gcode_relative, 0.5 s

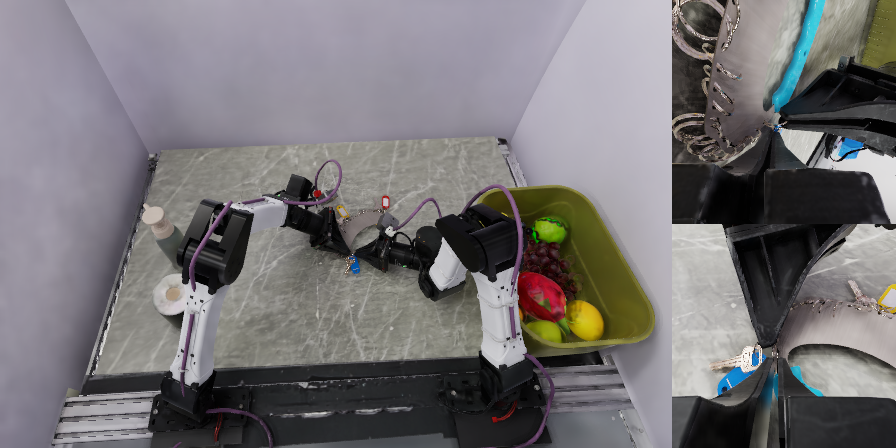R 352 -56 29, 41 90 -13, 91 -41 -2, 5. L 364 -20 28, -7 -82 -56, -11 -56 82, 2. Camera -141 19 881, 57 -2 -82, -6 -100 -2

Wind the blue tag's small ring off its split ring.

T1 G91 G1 X0.0 Y-0.4 Z-0.1 A0.0 B0.0 C-0.1 S2.3
T2 G91 G1 X0.4 Y0.6 Z-0.3 A-0.1 B0.1 C0.1 S0.0
